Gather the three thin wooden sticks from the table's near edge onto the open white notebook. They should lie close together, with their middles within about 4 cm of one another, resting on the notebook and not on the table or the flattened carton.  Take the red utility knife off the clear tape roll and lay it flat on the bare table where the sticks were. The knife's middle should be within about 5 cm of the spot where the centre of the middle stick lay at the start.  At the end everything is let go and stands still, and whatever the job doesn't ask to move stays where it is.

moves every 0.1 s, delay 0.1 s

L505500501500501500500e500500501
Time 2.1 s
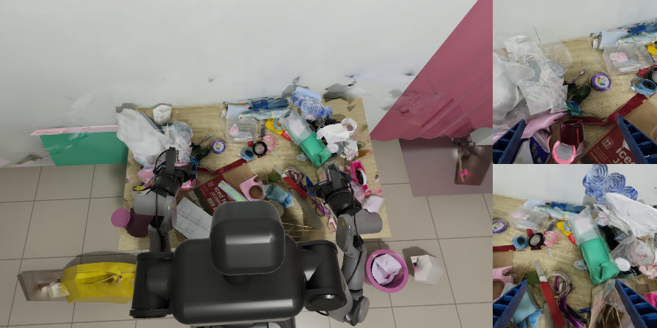C569 R564775346477557579595495532101e573764233 L428782362507560579599501490101e421775254

L521501504501506499500e500500504
L542501508501512499500e501500508
L563502509501517499500e501499513
L581502506502521499500e501499516
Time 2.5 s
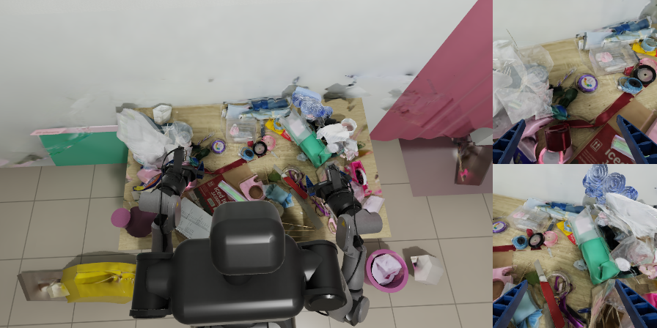C569 R564775346477557579595495532101e573764233 L440783363517560578598500479101e422775256

L595505498501525499500e501498518
L604508488501529499500e502498520
L607512476501531500500e502497520
L605518462500531501500e502496520
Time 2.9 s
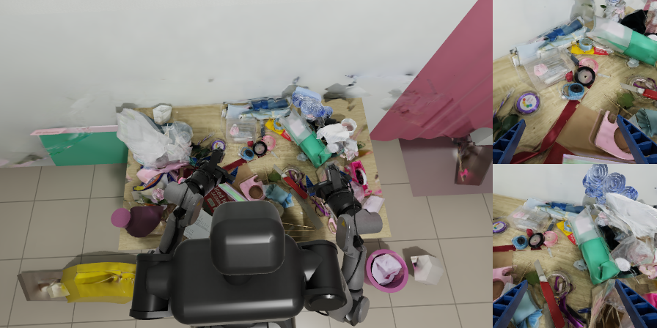C569 R564775346477557579595495532101e573764233 L479785361545558568584499445101e422774263

L599523449499531503500e502496520
L589529438499531504500e502495520
L575534431499530505500e502495519
L558539428498528507500e501495517
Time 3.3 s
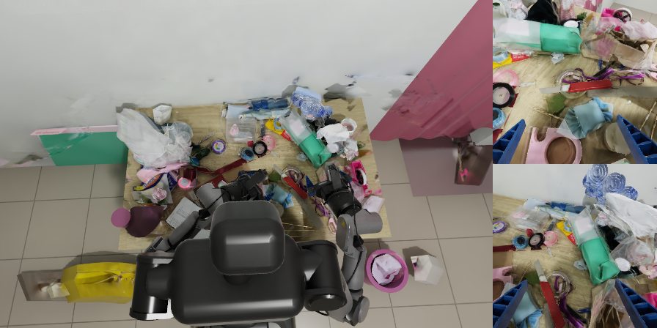C569 R564775346477557579595495532101e573764233 L517795339568560542553500415101e424772271

L543541429498525507500e501495516
L528541434498522507500e500495514
L516539442499519507500e499495512
L507533453499515506500e500496510
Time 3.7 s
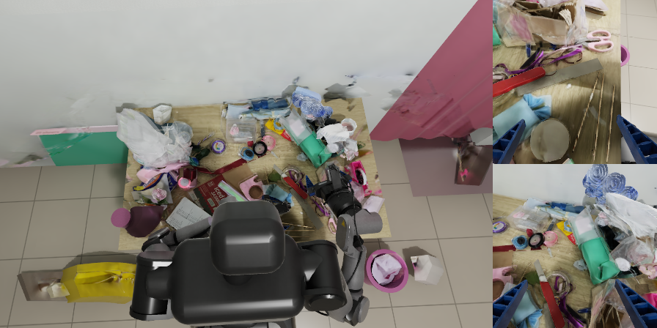C569 R564775346477557579595495532101e573764233 L533811311572568516522501402101e424770276

L502525465499511505500e500497507
L500515480500506503500e500498505
L500506493e500499503
L499502500
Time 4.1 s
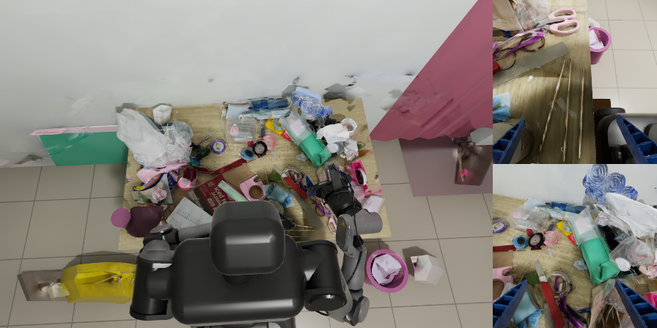C569 R564775346477557579595495532101e573764233 L535820299569572506509500400101e424769279

hold
hold
hold
L503504501500500501461
L507507502500500501461
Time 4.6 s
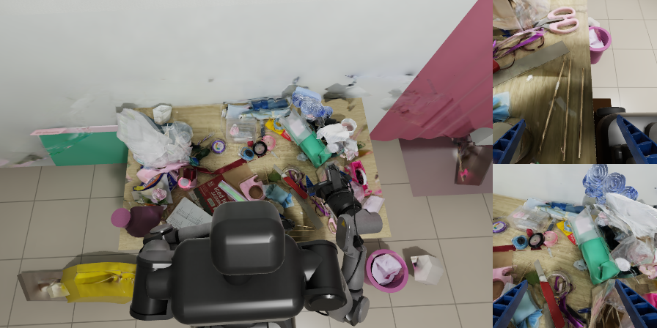C569 R564775346477557579595495532101e573764233 L535821299569572507509501400095e425769279

L517513502500500500475
L523518503500500499494
L526522503e526498509
L527523503e528495511
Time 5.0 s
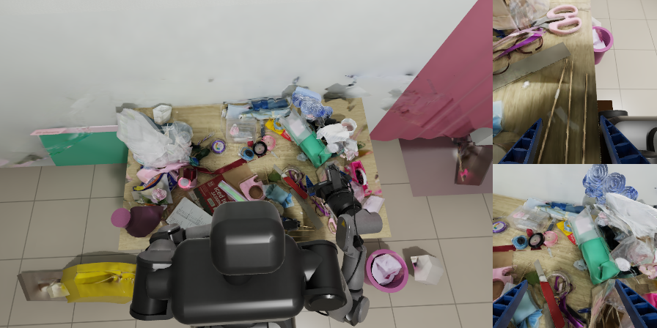C569 R564775346477557579595495532101e573764233 L542827300569572507509500400063e431770280

L517514502
L513513501
L515518502
L512519500
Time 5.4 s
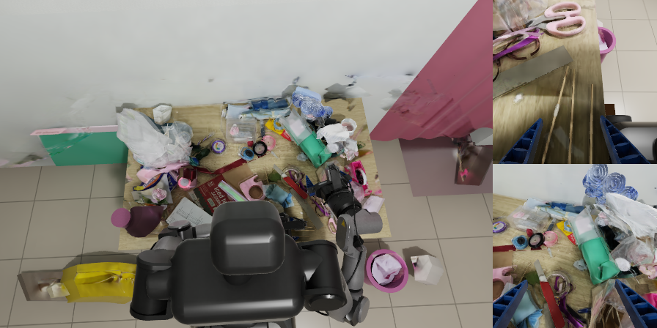C569 R564775346477557579595495532101e573764233 L549834302569572507509501400063e439769282

L506516499e511495507
L502511499e505495509
L501507500
L502503499
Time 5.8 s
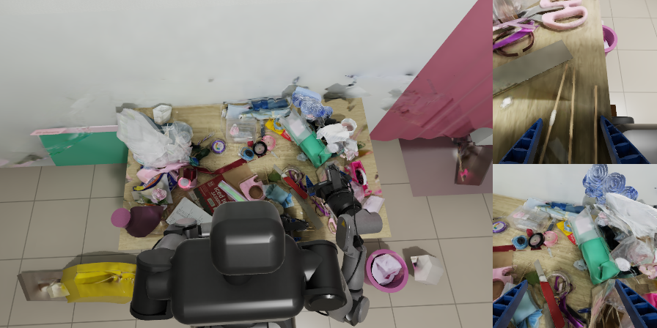C569 R564775346477557579595495532101e573764233 L551840302569572507509501400063e443767284

L501503499
L500502499500500501460
L499502499500500501460
L498502499500500501460
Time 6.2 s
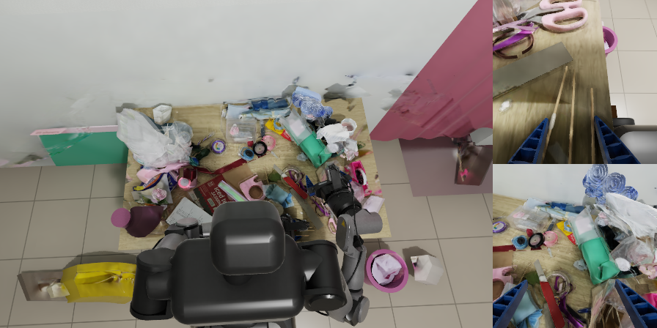C569 R564775346477557579595495532101e573764233 L552840302569572507509501400041e444767284

L498501499500500500469
L499501499500500500482
L499502499500500500495e500498504
L499501499500500500495e501498504
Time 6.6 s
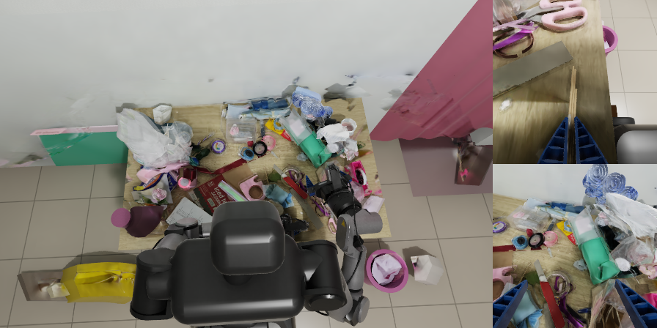C569 R564775346477557579595495532101e573764233 L552840302569572507509501400006e443767284

L498501500500501501495
L498496501
L499490501
L497476505
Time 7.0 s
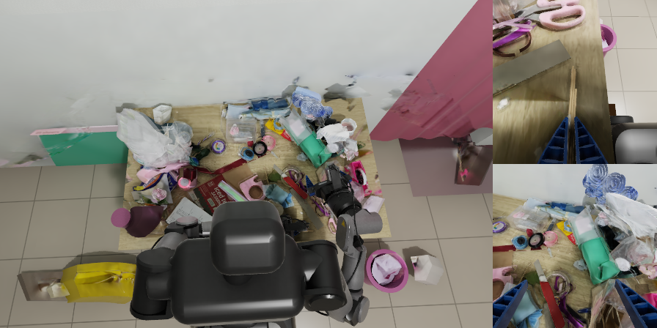C569 R564775346477557579595495532101e573764233 L551839301568573506508500400006e443766285

L495464508
L493468510
L494476509
L497487505e493492513
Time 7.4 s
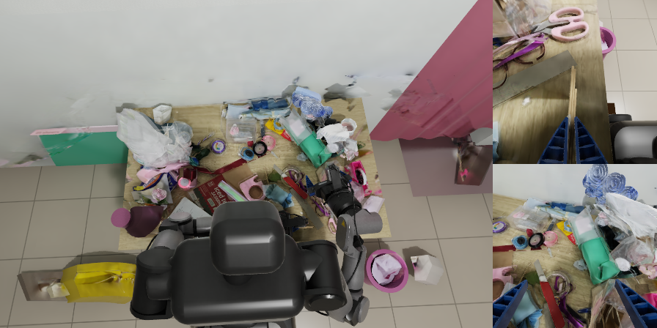C569 R564775346477557579595495532101e573764233 L548829304568573506508501400006e438765289

L501493502e498494509
L502497499
L502498499
L502498499
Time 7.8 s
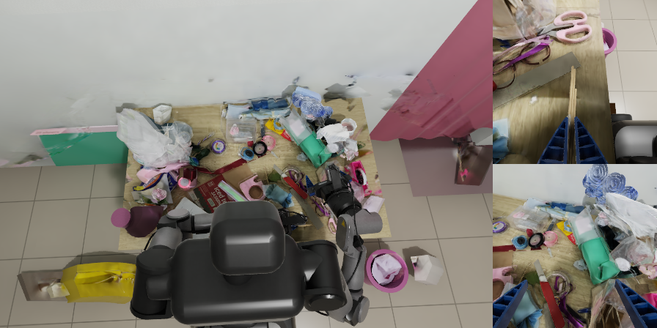C569 R564775346477557579595495532101e573764233 L547827305569573507509501400006e437763291

L502498499
L501498499
hold
hold
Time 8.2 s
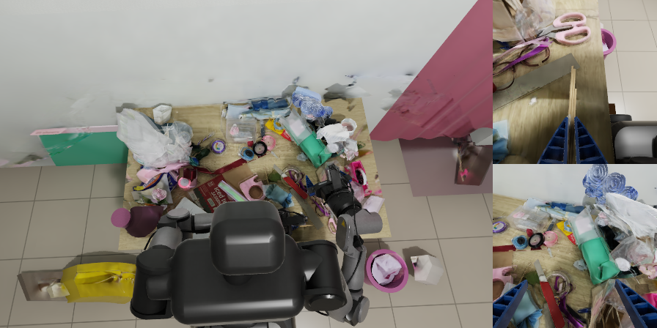C569 R564775346477557579595495532101e573764233 L548826305569572506508501400006e436763291

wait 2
L495498500
L490496500
L478493500500502500495
L469490500500504500495
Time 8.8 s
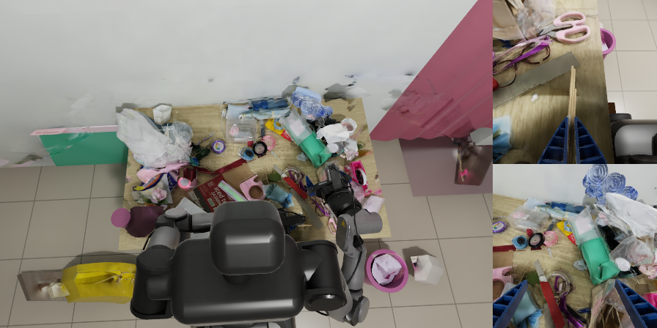C569 R564775346477557579595495532101e573764233 L545825305569572506508501400006e433763292

L478493503
L478494503501503500495
L471493501500504500495
L464495503500504501495e467481510
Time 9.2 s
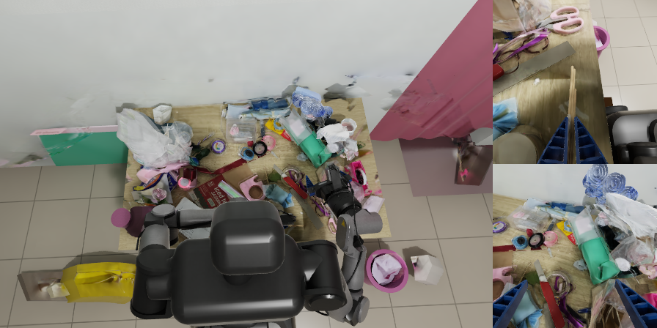C569 R564775346477557579595495532101e573764233 L534822305569572502503500400006e423759295

L465496501500506500495e468479509
L463499502501507500495
L462500502501505500495
L478500501
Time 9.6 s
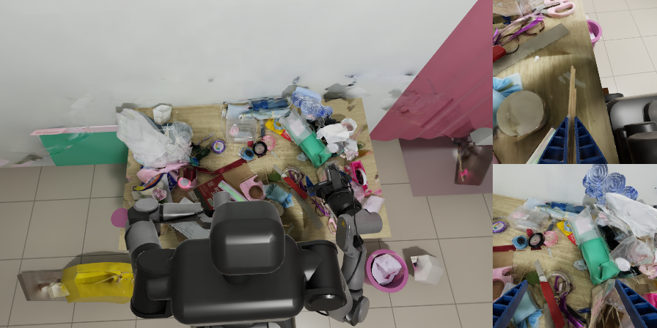C569 R564775346477557579595495532101e573764233 L519821305570572497494501400006e410752298

L478500501500504501495
L471499500500506500495
L461501504500506501495
L477501501500503500495
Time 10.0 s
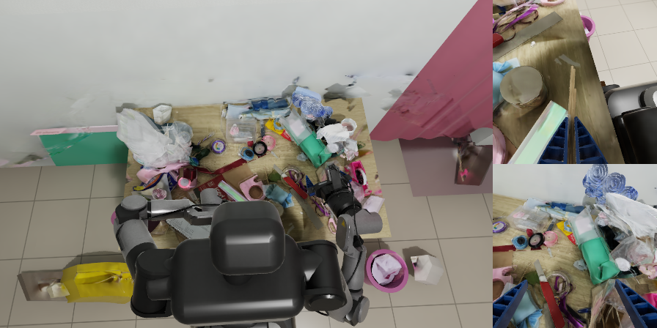C569 R564775346477557579595495532101e573764233 L508821306569572492487501401006e402745298

L478500502501503500495
L470500499500506500495
L462502502500505501495
L477501503
